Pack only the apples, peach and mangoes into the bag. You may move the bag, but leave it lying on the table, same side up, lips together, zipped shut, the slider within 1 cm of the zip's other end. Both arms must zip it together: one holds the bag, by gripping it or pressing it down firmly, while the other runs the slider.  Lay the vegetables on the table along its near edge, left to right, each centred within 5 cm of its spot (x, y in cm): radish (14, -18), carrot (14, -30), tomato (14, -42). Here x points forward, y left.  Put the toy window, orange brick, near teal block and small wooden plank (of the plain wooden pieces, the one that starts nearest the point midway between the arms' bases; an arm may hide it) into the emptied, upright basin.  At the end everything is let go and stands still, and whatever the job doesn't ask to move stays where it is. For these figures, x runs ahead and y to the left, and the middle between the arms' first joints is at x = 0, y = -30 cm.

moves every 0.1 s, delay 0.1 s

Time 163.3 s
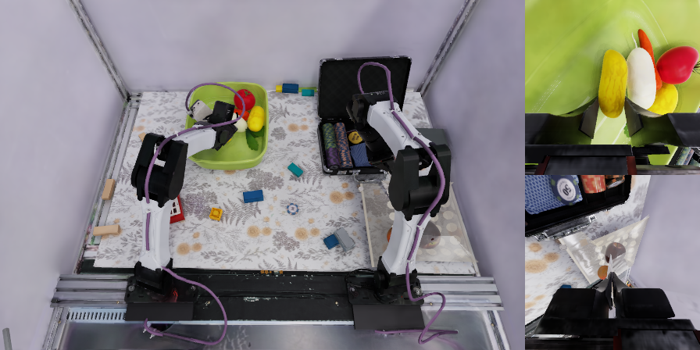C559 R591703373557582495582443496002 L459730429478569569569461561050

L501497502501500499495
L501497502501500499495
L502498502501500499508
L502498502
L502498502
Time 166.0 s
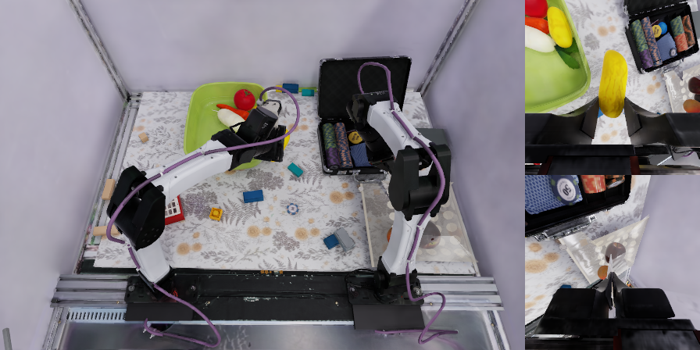C559 R591703373557582495582443496002 L506697387540567562591480462048

L542510461514548505500
L543508461516548503500
L543507461517548502500
L543507461519548500500
L543508459519548499500
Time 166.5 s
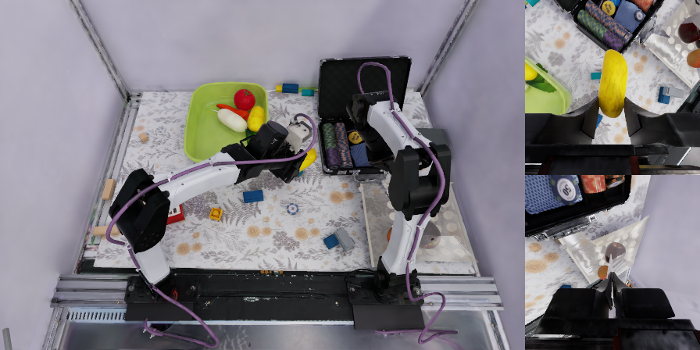C559 R591703373557582495582443496002 L520700375564563544560495420048

L544512458519547498500
L546515458520547498500
L551522460519544498500
L555533461517541499500
L554537468513533500500
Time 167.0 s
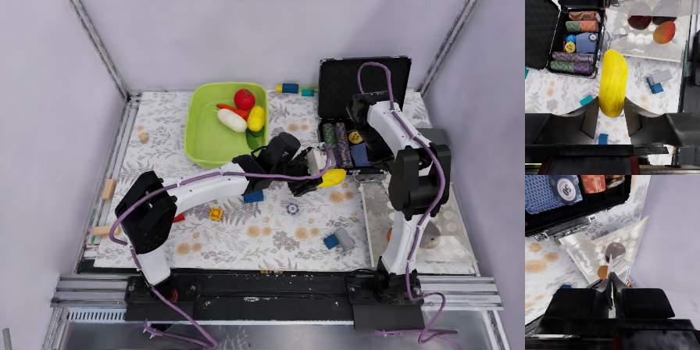C559 R591703373557582495582443496002 L535700363581555520514515402048

L554530476510526498500
L553520486508518496500
L552516491506512495500
L550520492504508496500
L549526491502506497500
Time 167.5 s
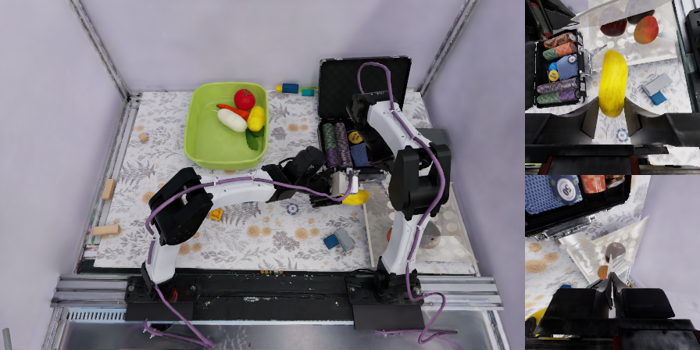C559 R591703373557582495582443496002 L552709357584554506491525403048

L547530492501504498500
L546531495
L542528497
L538527498
L532525498
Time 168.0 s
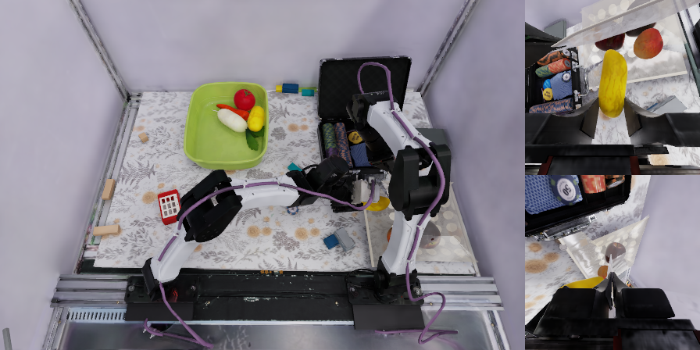C559 R591703373557582495582443496002 L568716356585552504488527405048

L528525498
L525526497
L523528496
L522530495498501502500
L522531495498501502500
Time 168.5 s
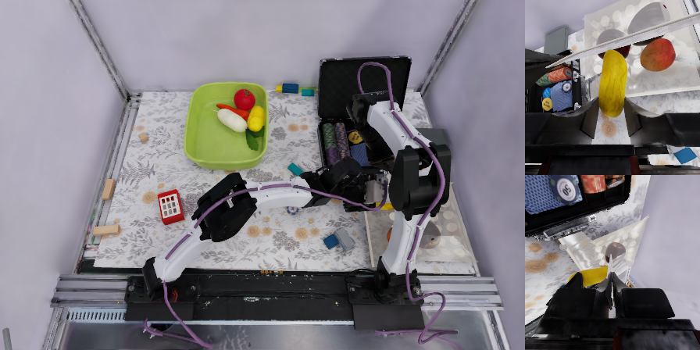C559 R591703373557582495582443496002 L577719358586550505489529405048

L518525493
L513519492
L508514491
L507513493
L506513493
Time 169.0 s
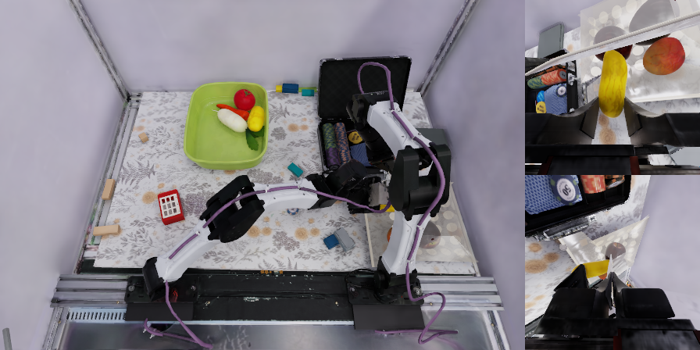C559 R591703373557582495582443496002 L580723358586551505489528405048

L506513493
L504511494
L502507496
L500503500
L500499502
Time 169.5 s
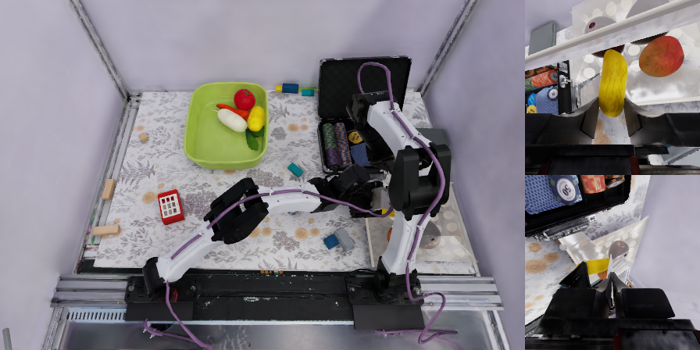C559 R591703373557582495582443496002 L582727356585552503488527404048

L500497503
L499498502
L499498502
L499499502
hold
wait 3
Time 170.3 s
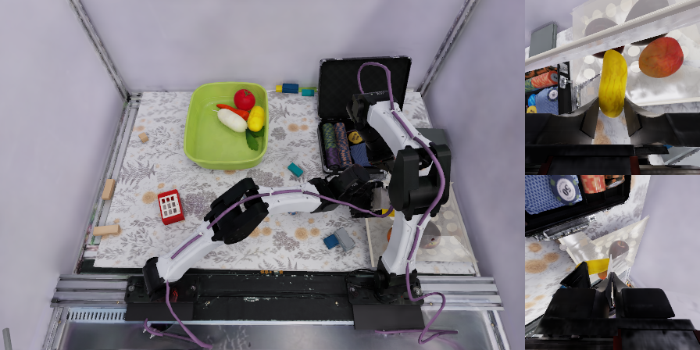C559 R591703373557582495582443496002 L582727356586551503487527405048

hold
L500499500500500501518
L500499500500500501518
L499499500500500501514
hold
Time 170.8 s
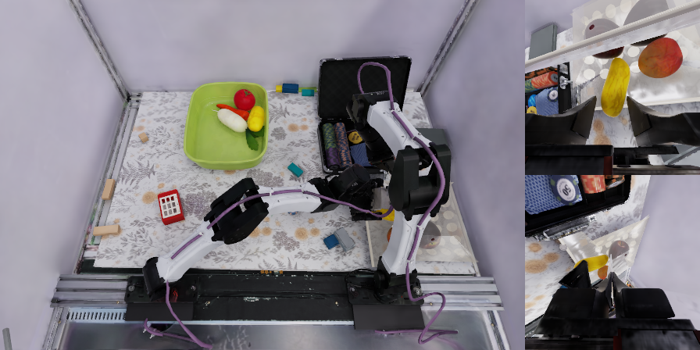C559 R591703373557582495582443496002 L583726356586551503487527405065

hold
L499501499
hold
L499498500498503497500
L499496500497507494500
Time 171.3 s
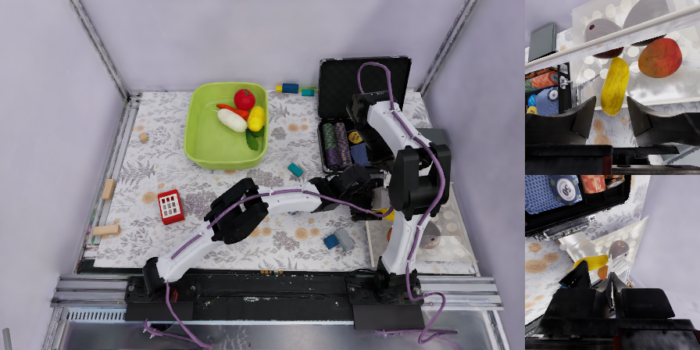C559 R591703373557582495582443496002 L583726356586552503487527404065

L499495500495510491500
L498495501494511489500
L496499501493510488500
L497502498492509488500
L498505494491507489500
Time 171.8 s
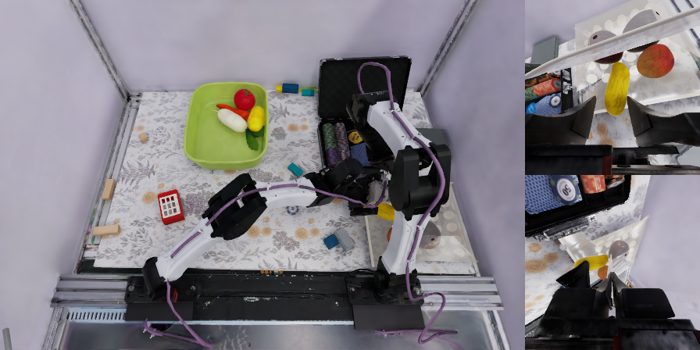C559 R591703373557582495582443496002 L583724357590543492481523405065

L500506493491506489500
L499511494491504490500
L497516495490503491500
L496521497490502492500
L495521498490502492500
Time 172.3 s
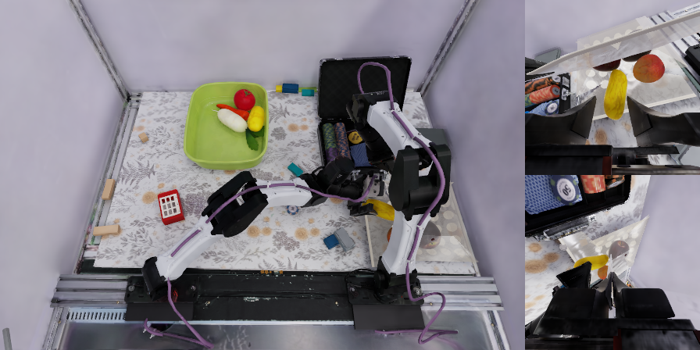C559 R591703373557582495582443496002 L583722356594529484478518404065

L496517499492501494500
L496514498494501496500
L496510498496500498500
L496510497
L495513498
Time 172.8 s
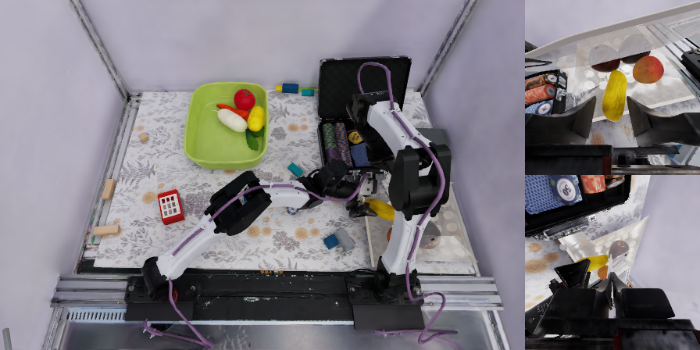C559 R591703373557582495582443496002 L584723356596521482479514403065

L494515498
L495515498
L497511499
L498506500
L499502501
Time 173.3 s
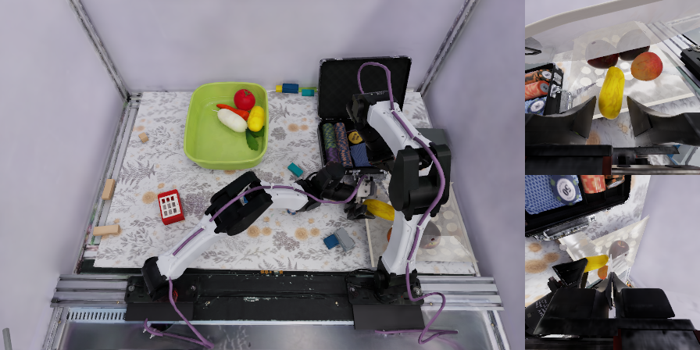C559 R591703373557582495582443496002 L582727355596521481479511403065

hold
L500499502
hold
hold
hold
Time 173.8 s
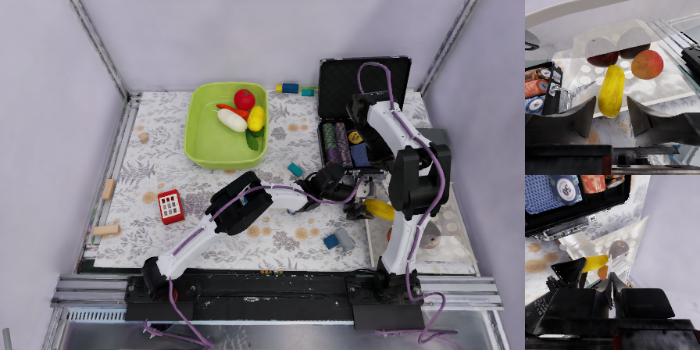C559 R591703373557582495582443496002 L582727356596521481479511403065

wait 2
L501499500501500500495
L501499500501500500495
L501499500501500500495
L501499500501500500495
L501499500500500500495
L501499500500500500495
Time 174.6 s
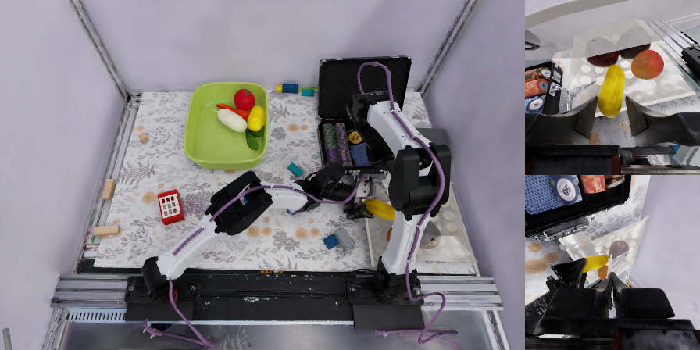C559 R591703373557582495582443496002 L582727356596521482479511403058

L501499500500500500495
L501499500500500500495
L501499500500500500495
L501499500500500500495
L500499500500500500495
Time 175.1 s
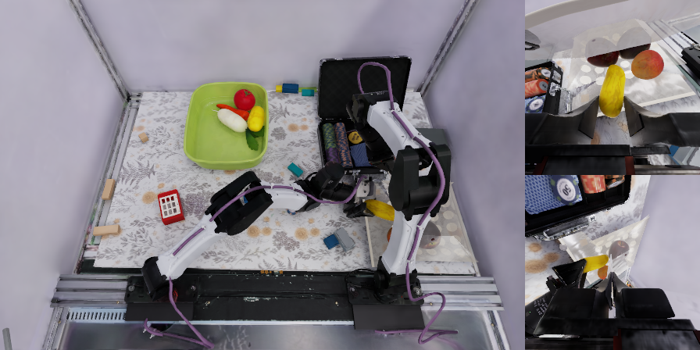C559 R591703373557582495582443496002 L582727356596521482479511403050

L500499500500500500495
L500499500500500500495
L501499500500500500495
L500499500500500500508
hold
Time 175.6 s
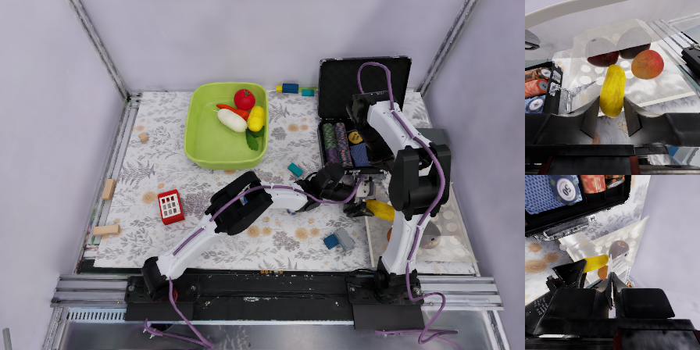C559 R591703373557582495582443496002 L582727356596521482479511403048

L505494500501499499500
L509490500502498498500
L515489501503496496500
L518491505503493495500
L521497503503492495500
